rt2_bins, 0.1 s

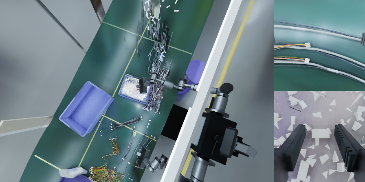R 662 -183 57, 41 20 -89, 43 -90 -1, 31. L 392 401 124, 28 2 -96, 2 -100 -1, 92. Camera 573 20 1331, 6 -13 -99, -92 -39 0

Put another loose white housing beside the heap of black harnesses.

0 128 128 128 128 128 128 183 128 128 128 128 128 128 0
